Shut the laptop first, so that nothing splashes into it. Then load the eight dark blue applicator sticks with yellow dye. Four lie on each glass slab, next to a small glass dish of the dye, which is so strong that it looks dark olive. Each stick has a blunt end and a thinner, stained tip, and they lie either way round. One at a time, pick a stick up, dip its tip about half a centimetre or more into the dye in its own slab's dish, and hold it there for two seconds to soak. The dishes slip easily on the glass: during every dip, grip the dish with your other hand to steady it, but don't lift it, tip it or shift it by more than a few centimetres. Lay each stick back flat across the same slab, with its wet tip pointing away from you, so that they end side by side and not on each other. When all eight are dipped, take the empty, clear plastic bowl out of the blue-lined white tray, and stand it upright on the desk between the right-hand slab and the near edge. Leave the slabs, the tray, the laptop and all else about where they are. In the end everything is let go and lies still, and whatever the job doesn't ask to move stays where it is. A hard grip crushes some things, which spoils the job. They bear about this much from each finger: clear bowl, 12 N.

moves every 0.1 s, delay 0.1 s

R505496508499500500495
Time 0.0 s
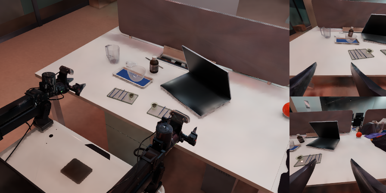C539 R549699452560511579580503440088 L421709535557525578581498442088

R509492515499500500495
R512482520501499499492
R514475522503499498494
R516475527502499498489
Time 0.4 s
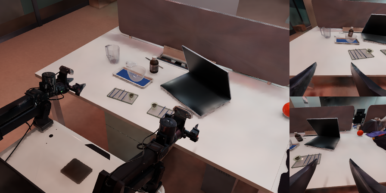C539 R553699458559517579580502440080 L421709535557525578581498442088

R517474531501499498491
R522471538500499499484
R526470544500499499488
R530467551499498499479
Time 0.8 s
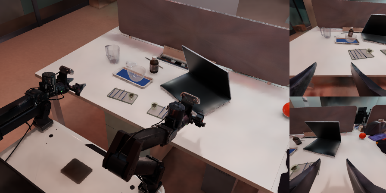C539 R560692471558520579580502441063 L421709535557525578581498442088

R533465556498498500484
R534465558497498501477
R534470558496498502485
R532473556495497502479
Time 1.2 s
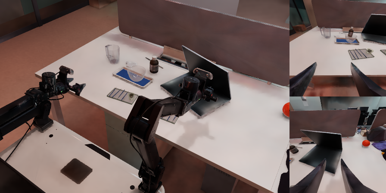C539 R575679493557522579581501441035 L421709535557525578581498442088

R530474554495497502486
R528477549495498502484
R527479546495498502490
R528487540493499503493
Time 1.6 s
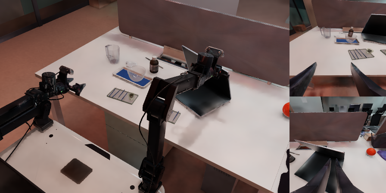C539 R588668514555528579582499443011 L421709535557525578581498442088

R529494536492500504500
R529503528491501505495
R528508523491501506500
R526509518492501506500
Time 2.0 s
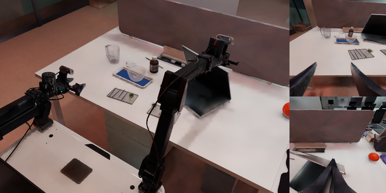C539 R600666528554538576582498443000 L421709535557525578581498442088

R523510516492501505500
R517516512492501506500
R511522508491501507500
R503532501489500508500
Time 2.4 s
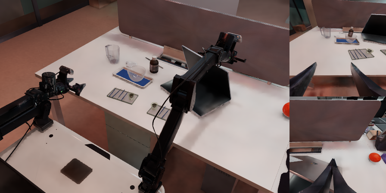C539 R610671535552548571581498441000 L421709535557525578581498442088

R496540495488500508500
R485531489491499506500
R478519486494498504500
R473508484497497502500
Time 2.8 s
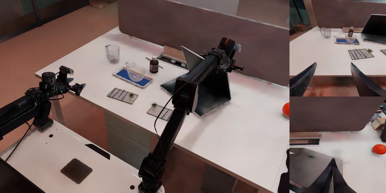C539 R607685533547561564581499442000 L421709535557525578581498442088

R471509482496497502500
R468510480496497502500
R466513479496497503500
R464519478495496503500
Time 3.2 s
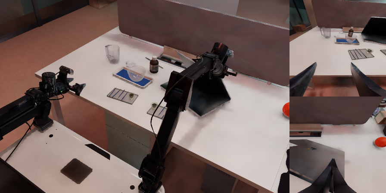C539 R597689525543566562583498444000 L421709535557525578581498442088

R464524477495496504500
R466529479494496504500
R469532481494496504500
R472535483494497504500
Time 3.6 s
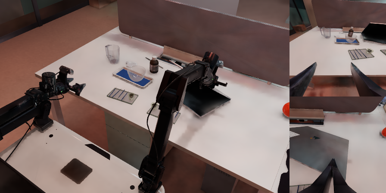C539 R584700516538572558585498447000 L421709535557525578581498442088

R474537484494497503500
R478539487495497503500
R481541489495497504500
R485538492495498503500
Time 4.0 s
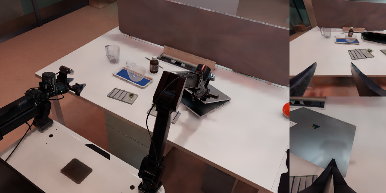C539 R576715510532578553587498450000 L421709535557525578581498442088

R488536494495498503500
R491528496496498502500
R495520498497499502500
R497515499
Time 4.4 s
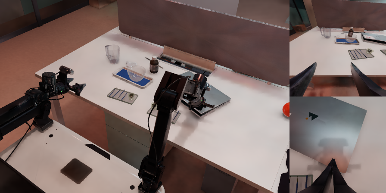C539 R572728508529582549587498451000 L421709535557525578581498442088

R497516499
R497511500
R497505500
R496505498498499502500
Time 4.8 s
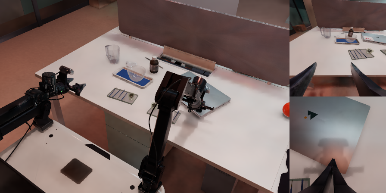C539 R572731508529582550587498452000 L421709535557525578581498442088

R496505497497499502500
R496505497497499502500
R496505497
R496505497
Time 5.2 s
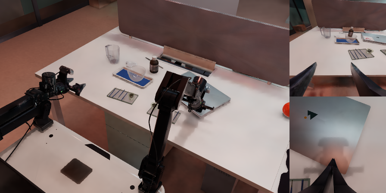C539 R572731508529582550587498452000 L421709535557525578581498442088

R496505497
R496505497
R496505497
R496504497
R496504497
R497504498
R497503498
R497503498
R497503498
R497503498
R498503499
R497503498
R497503498
R497503499
R497503499
R497503499
R495487496499500501514 L515498495500504500491
R492472493499500501507 L530496491501509500491
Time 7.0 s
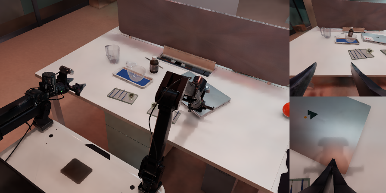C539 R572731508528583549588498452001 L422710535558526577580498441086

R477464496493500505508 L539490490502511498486
R470457505490501505500 L541485491503510497490
R457462510485502506506 L542483491504510496488
R449475507481503508500 L541483492504510495492
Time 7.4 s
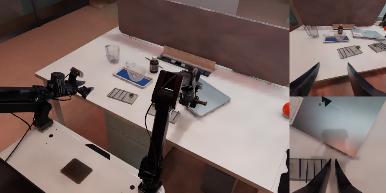C539 R558723506515593534590501456011 L436710530569529566570499428069

R443492504478504509500 L543485491504511495492
R441499505479504509500 L547485489503512495495
R455508507487504505500 L552486487503513495500
R470513508495504502500 L555488486503513496500
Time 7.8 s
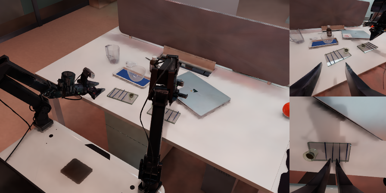C539 R532724505501600501590500457013 L453709525579528555557499418060

R492505512502504499500 L563490482503516496500
R506495515506503497500 L569491480503518496500
R511490515508502496500 L571499478502518496500
R511490515508502496500 L569508478502517497500
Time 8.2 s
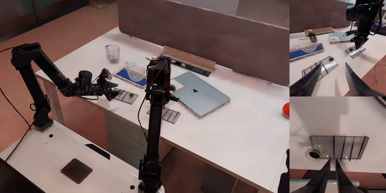C539 R525729504497600493589499455013 L478708519589526538539500408060

R510490515508502496500 L559522480502513498500
R510490515508502496500 L552530482502511497500
R508491512507501497500 L540529486502508497500
R506493508504500497500 L533523489501506497500
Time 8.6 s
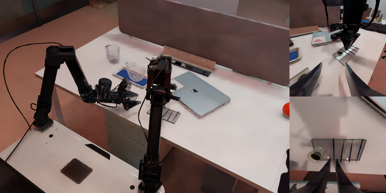C539 R527728506498600497589500454013 L500720513594526523524500403060

R503496504 L518509494501503497500
R502499501 L507500497
L502494499
L501496499
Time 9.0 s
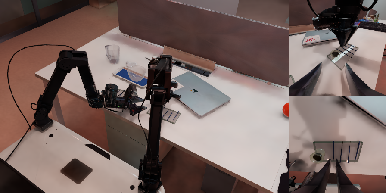C539 R528726508500600499589500454013 L506725511595524520521500402060

L501497499
L501497499
L501498499
hold
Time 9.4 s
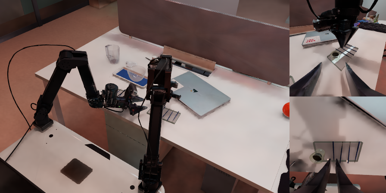C539 R528726508500600499589499454013 L506724511595523520521501402060

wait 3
R499508502
R500515504
R500518504
R499519502
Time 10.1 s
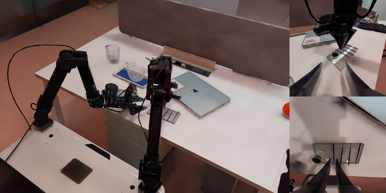C539 R528729509501600500589500454013 L507724511595523520520501402060

R499516501
R499514501
R499514501
R499514500
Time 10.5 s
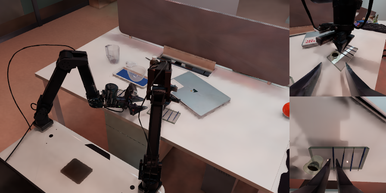C539 R528733509501600500589500454013 L507724511595523520520501402060

R499510500
R500507500
R500507500
R500507500
R500507500
R500507500
R500506500
R500506500
R500506500
R500506500
R500506500
R500506500
R500506500
R500506500500501500487
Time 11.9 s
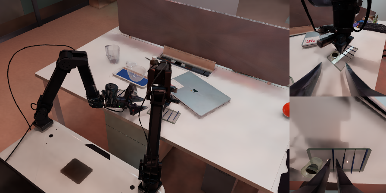C539 R528735509501600500589500454013 L507724511595523520520501402060

R500506500500501500487
R502506499
R502506498
R502506498
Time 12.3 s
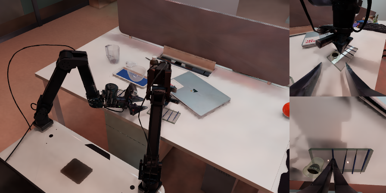C539 R527735509500600501589501454002 L507724511595523520520501402060

R502506498
R502506498
R502506498
R503496498
R504486497
R512476493504496500499 L510507502
R517469490510492501499 L521515504
R517467494521484502499 L523516504
R512469499530477503499 L521511504
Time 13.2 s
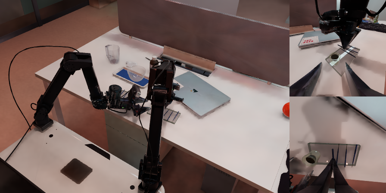C539 R532727506500600508591504459002 L512727512595522520520501402060

R505469504537471504499 L518506504
R503467508541468504499 L516505503
R494470513542467503499 L509505502
R486474517542468503499 L503504501
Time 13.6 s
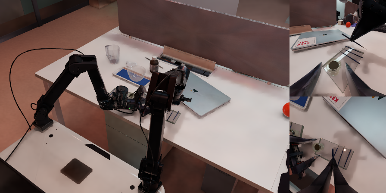C539 R535718504485587547598520495002 L519728513596522520520501402060

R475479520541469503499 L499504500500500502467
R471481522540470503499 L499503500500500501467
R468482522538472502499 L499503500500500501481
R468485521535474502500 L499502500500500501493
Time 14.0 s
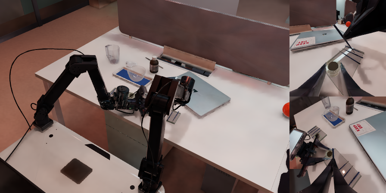C539 R526714510459556572591517539001 L519729513595522520520501402035

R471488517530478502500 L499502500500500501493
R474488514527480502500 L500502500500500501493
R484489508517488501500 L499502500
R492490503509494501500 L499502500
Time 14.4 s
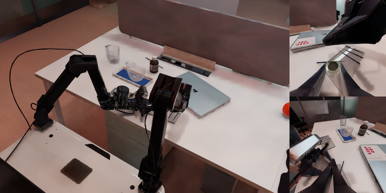C539 R517713515440530574578501563000 L519729513595522520520501402035

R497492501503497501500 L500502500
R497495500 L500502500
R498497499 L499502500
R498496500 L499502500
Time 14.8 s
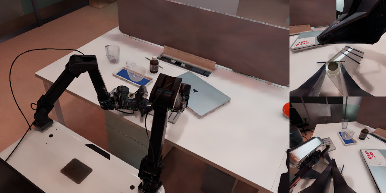C539 R516711516438526574576499565000 L519729513595522520520501402035

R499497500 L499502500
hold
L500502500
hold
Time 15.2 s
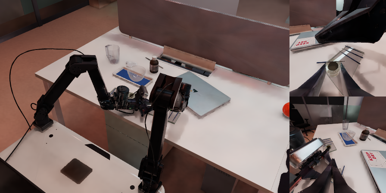C539 R516710516437526573575499566000 L519729513595522520520501402035

hold
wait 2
R504502500494502496514 L499502500500500500522
R508505500487504492506 L499501500500500500522
R512508499480507488505 L501497501500500499514
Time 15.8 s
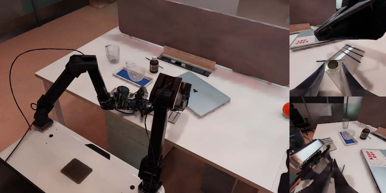C539 R517711516438530572576501565005 L519731513595525519520501402048

R514510498477508487500 L503491501500500496500
R515514496472510485505 L491488499500500497500
R517516496469511483505 L478486496
R516521496465512481506 L473481495
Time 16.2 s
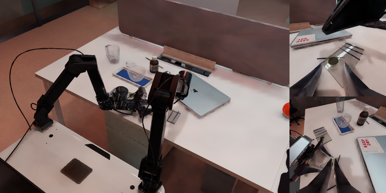C539 R522713517453560565583505556009 L516730512595525519520501402056

R516526494461513480500 L475476495
R513527494461512480500 L486482497
R511526493463512481500 L496491499
R509523492468511484500 L500498500
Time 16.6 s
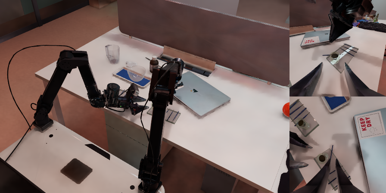C539 R527721520479591535591505542013 L508724511595524520520501402056

R508519492471511485500 L500498500
R499514497478509488500 L500497499
R490512499483506491500 L500498499
R480508504490503495500 L500498500
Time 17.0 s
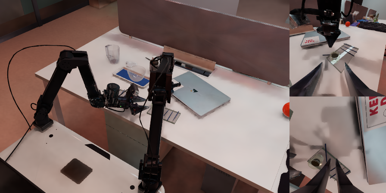C539 R528728521497600507595501531013 L508724511595524520520501402056

R477505506495502497500 L501498500
R486501502497501498500 L500498500
R496500498498501498500
R503500496
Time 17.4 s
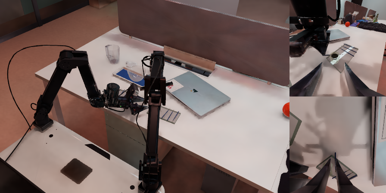C539 R519730524499600501595501530013 L508724511595524519520501402056

R504500497
R504499497
R502499497
R501500497
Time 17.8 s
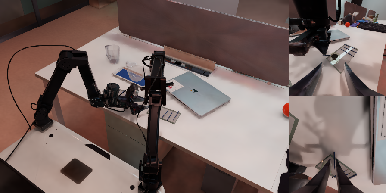C539 R521730524500600501596500529013 L508724511595523519520501402056

hold
R500497500
R500496501
R500497501
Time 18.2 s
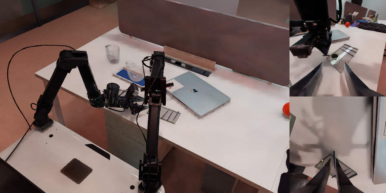C539 R521730523501600499596500529013 L508724511595523519520501402056

hold
hold
hold
hold
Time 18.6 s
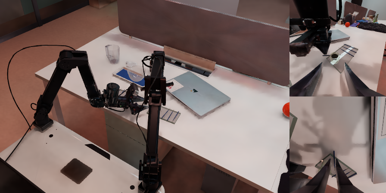C539 R521730523501600500596499529013 L508724511595523519520501402056

R500507499
R500514499
R500517501
R500515502
R500508503
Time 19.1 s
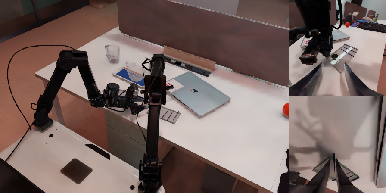C539 R521734522501600499596500529013 L508724511595523519520501402056

R500504503
R500504502500501500487
R500504500500501500487
R500505500
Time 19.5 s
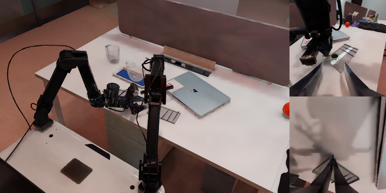C539 R521734523501600500596499529003 L508724511595523519520501402056

R500505500
R500504500
R500504500
R500504500
R500504500
R505494497
R509484495
R520476487502498502499 L509508502
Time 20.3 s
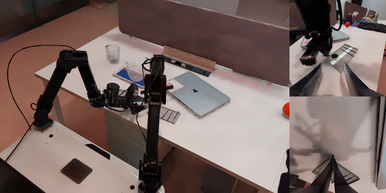C539 R521734523501600500596499528002 L508724511595523519520501402056

R529470482507497504499 L518516504
R520465489517494508499 L520517504
R504465498525491512499 L518512504
R490462504532488516499 L517507504
